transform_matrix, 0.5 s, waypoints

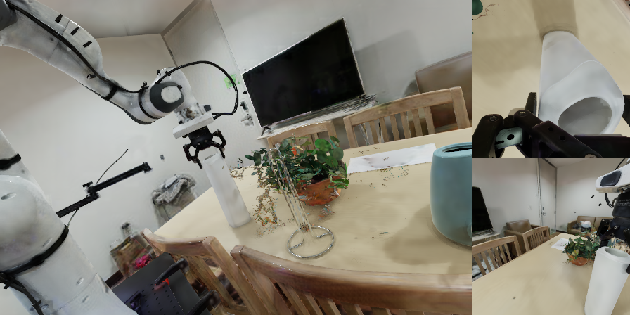R 477 205 254, 4 6 -100, -85 52 0, 83. Camera 161 -553 418, 47 86 -21, 76 -51 -40
matrix: -0.521 -0.853 0.040 0.477 -0.850 0.523 0.059 0.205 -0.071 -0.003 -0.997 0.254; gripper: 0.083

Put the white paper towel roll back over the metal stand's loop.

matrix: -0.524 -0.850 0.043 0.479 -0.848 0.526 0.060 0.206 -0.074 -0.005 -0.997 0.255; gripper: 0.043
